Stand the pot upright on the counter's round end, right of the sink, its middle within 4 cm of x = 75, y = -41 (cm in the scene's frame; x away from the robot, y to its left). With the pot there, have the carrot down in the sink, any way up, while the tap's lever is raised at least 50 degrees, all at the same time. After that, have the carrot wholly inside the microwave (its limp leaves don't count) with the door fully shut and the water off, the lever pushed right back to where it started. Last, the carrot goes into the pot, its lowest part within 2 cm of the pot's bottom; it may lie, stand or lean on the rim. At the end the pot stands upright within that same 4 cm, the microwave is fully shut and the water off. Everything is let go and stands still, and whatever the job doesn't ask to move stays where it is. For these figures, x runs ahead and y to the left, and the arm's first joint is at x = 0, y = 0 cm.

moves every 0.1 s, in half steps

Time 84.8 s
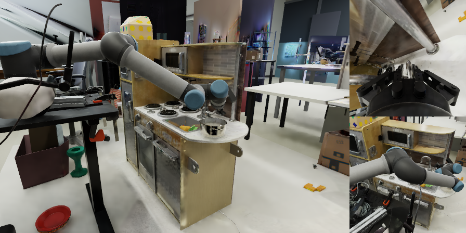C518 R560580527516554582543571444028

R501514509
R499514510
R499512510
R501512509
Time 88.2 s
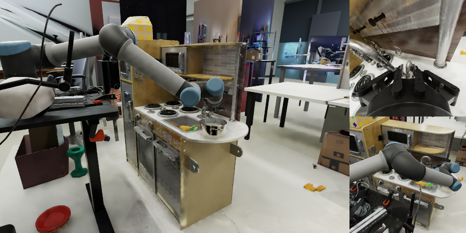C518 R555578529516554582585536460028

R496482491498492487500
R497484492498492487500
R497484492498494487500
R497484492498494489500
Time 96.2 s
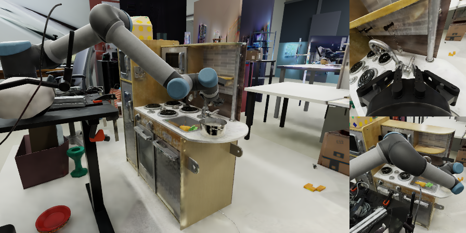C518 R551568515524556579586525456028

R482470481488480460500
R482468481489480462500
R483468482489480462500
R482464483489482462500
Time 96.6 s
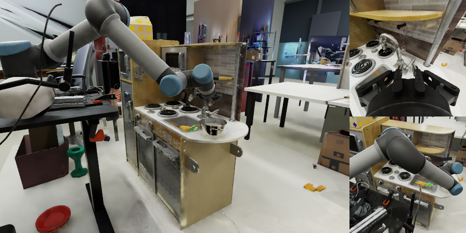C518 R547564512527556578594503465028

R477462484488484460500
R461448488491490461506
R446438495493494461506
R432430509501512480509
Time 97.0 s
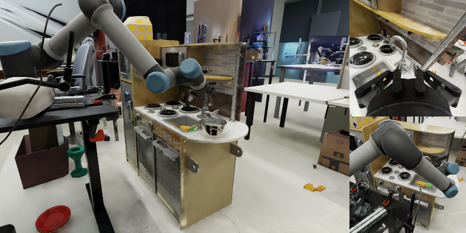C518 R540557510534553577594478473034

R430430521508526497500
R432434528514536514507
R439440531514534517500
R441442537515534519506
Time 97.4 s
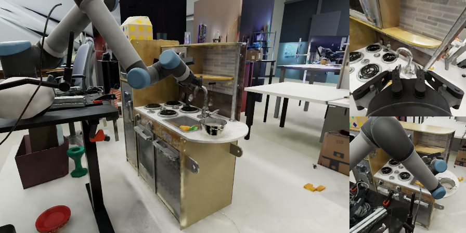C518 R528546515546550573588484455041

R440440543515536519500
R439432560514536517505
R440428572510536515500
R448424588506530508500
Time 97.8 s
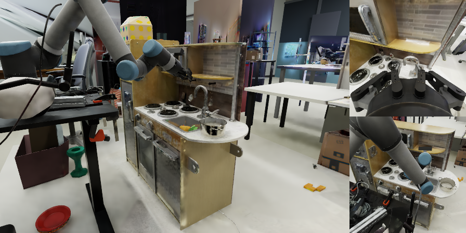C518 R516534526558550564575499433046

R454424593504526502500
R460424599502522499500
R461426600502522499500
R464426601500520500500
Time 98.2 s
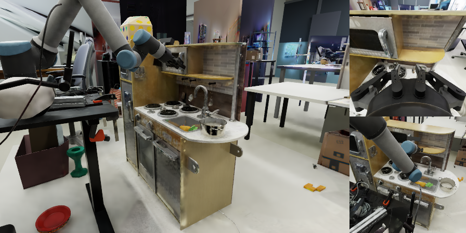C518 R509521544566550556564500423046

R464426601500520500500
R463426599500520500500
R461428600500520500500
R474452563500512500500
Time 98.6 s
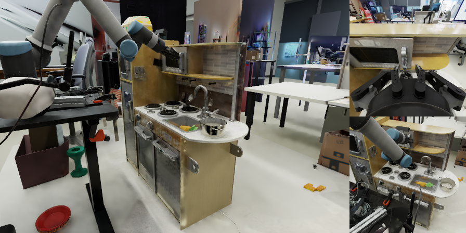C518 R502509562573550547554500416046

R487476528
R500494500
R498494501
R500494500
R500494500
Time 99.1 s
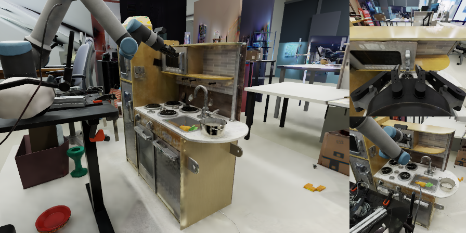C518 R501508563573550546553500415046

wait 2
R505502504
R512506507
R517510511
R516510509
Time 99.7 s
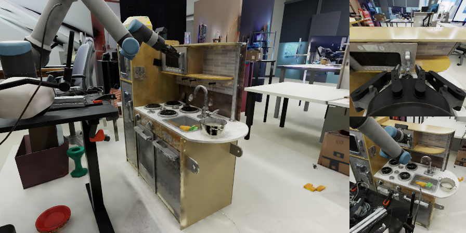C518 R503508564573550546553500415046

R513512508
R512514507
R509514506
R509512506
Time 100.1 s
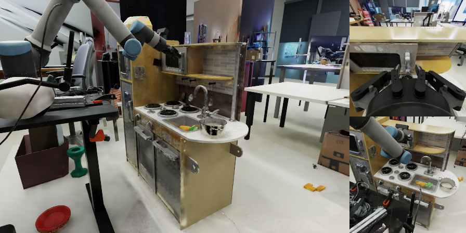C518 R505508565573550546553500415046

R507512507
R509514506
R508514504
R507512503
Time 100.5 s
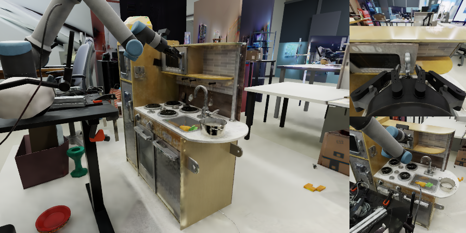C518 R506509566573550546553500415046

R505512504
R505512504
R505512504
R505510504
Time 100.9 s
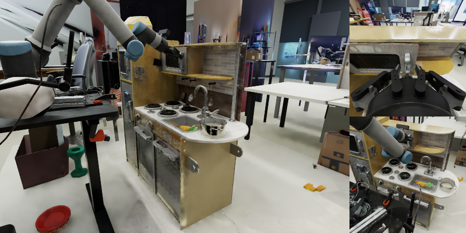C518 R507510567573550546553500415046

R505512504
R505512504
R505512504
R505510504
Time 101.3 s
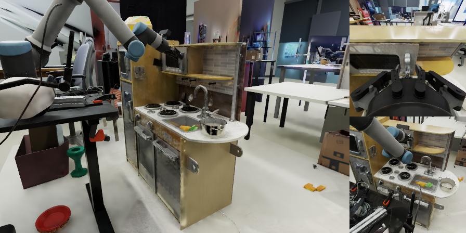C518 R508510567573550546553500415046

R505510504
R505512504
R505512504
R504512502
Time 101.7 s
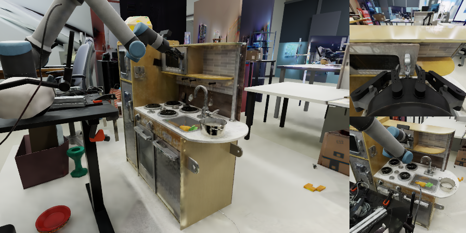C518 R509511568573550546553500415046

R501510502
R501510502
R501510502
R501506502
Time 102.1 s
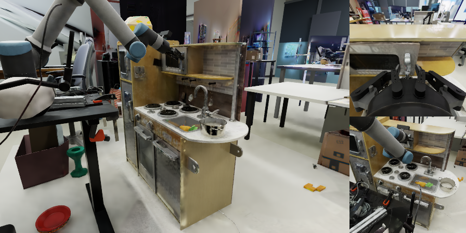C518 R509512568573550546553500415046

hold
hold
hold
R500502500500500500479
R500500500500500500479
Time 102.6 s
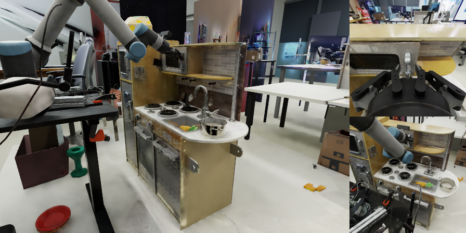C518 R509512568573550546553500415038

R500500500500500500480
R500500500500500500495
hold
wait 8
R499500498500500500492
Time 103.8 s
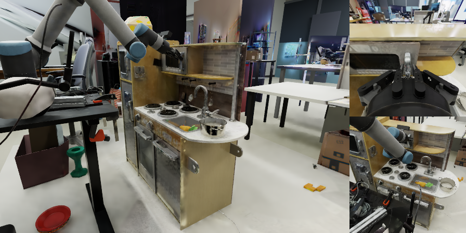C518 R509512568573550546553500415025

R499500498500500500492
R499500498500500500486
R499498498500502500493
R499498498500502500483
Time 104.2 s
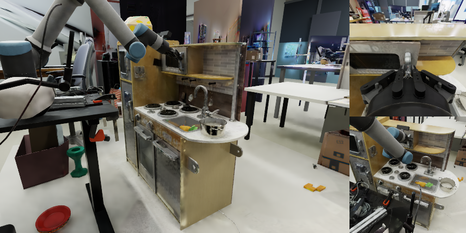C518 R509512568573550546553500415017

R495496496500500500483
R486496493500506500483
R475496488500510500490
R478496488500512500490
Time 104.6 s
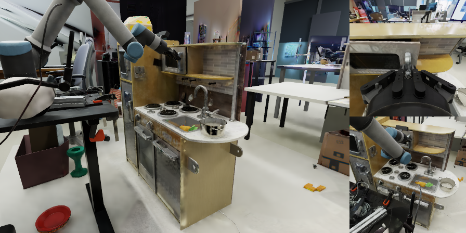C518 R507512567574550544550500414017

R475496488500510500490
R471496488500512500490
R467496486502514499490
R468496488502514499490
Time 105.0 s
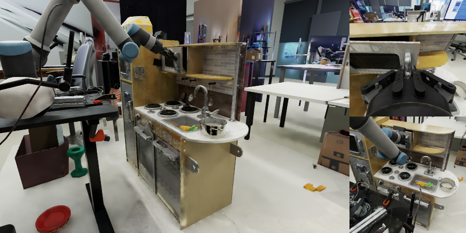C518 R502512565578550538544500410017

R477496491500510500490
R477496491500510500490
R473496492500512500490
R467496491500514500490
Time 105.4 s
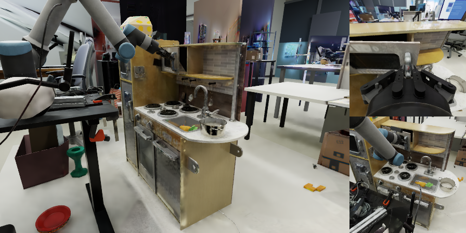C518 R497512563580550532536501407017

R467496491500514500490
R467496491500514500490
R474496493500510500490
R474496493500510500490
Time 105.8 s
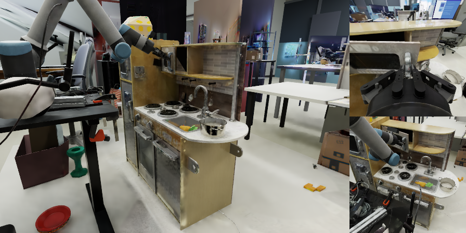C518 R491512562583550525529500404017

R472496494500510500490
R467496493499514498490
R467496493499514498490
R467496493500514500490
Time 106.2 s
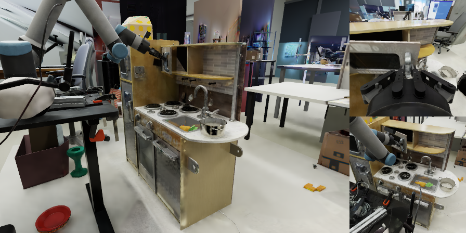C518 R486512561585550519522500402017

R473496496500510500490
R473496496500510500490
R472496497500512500490
R466496496500514500490
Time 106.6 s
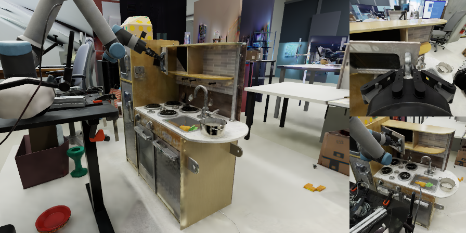C518 R481512561585550513515500401017

R467496498500514500490
R467496498500514500490
R474496498500512500490
R473496499500510500490
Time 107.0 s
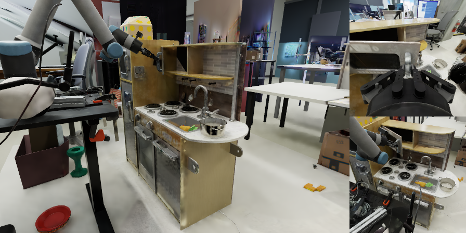C518 R476512561586550506507500400017

R471496500502512499490
R467496501500514500490
R467496501500514500490
R467498501500512500490
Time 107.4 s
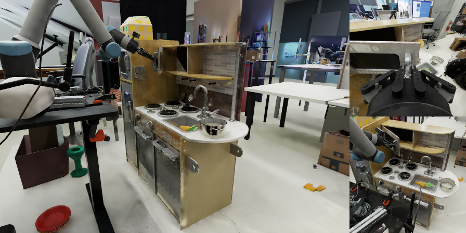C518 R470512562586550499499500400017

R474498501500510500490
R474496501499512498490
R471498503500512500490
R466496503500514500490
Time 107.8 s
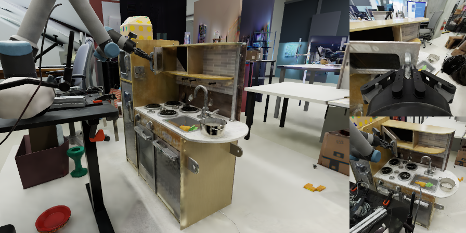C518 R465512562586550493491500400017

R467496505500514500490
R472498502500512500490
R473498503500512500490
R472496504500512500490
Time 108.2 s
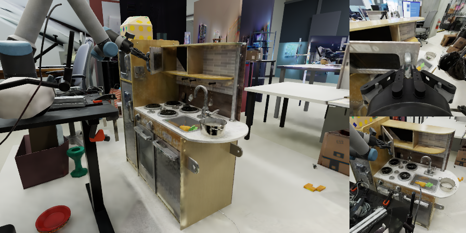C518 R460512563585550487485501401017

R470496506499514498490
R482496502499508498530
R493496497500504500529
R499496496500502500530
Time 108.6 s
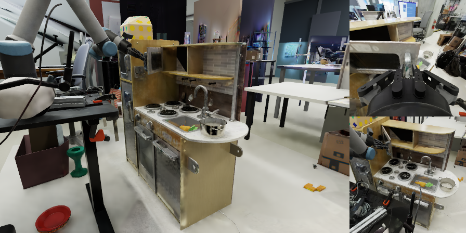C518 R457512564585550482480500402032

R501496497500502500520
R501498497500500500508
hold
hold
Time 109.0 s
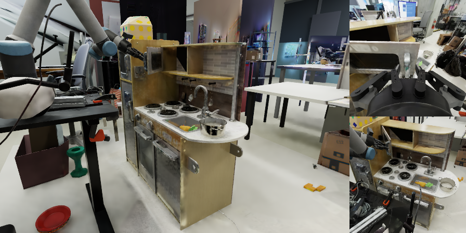C518 R457512564585550482479500402046

hold
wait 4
R471478503500494500500
R442458503498486501500
R447454492499472503500
